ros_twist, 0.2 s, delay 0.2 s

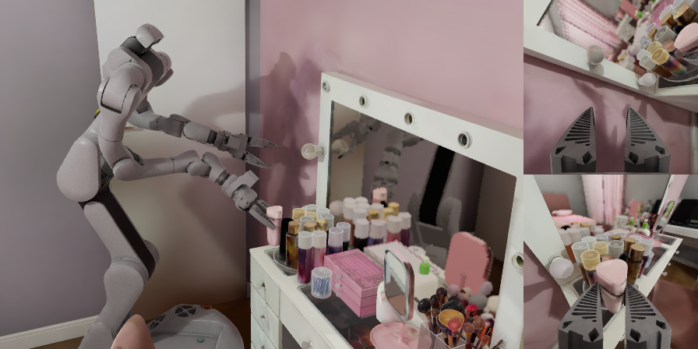R 450 24 146, 79 -23 -58, -28 -96 0, 55. L 418 260 326, 93 15 -34, -26 -38 -89, 78. Camera 591 -1830 1013, -10 93 -34, 99 10 0

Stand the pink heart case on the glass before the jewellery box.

right_twist: {linear: {x: -0.023, y: -0.054, z: 0.007}, angular: {x: 0.00, y: 0.00, z: 0.00}}
right_gripper: {position: 0.050}
left_twist: {linear: {x: 0.000, y: 0.000, z: 0.000}, angular: {x: 0.00, y: 0.00, z: 0.00}}
left_gripper: {position: 0.080}
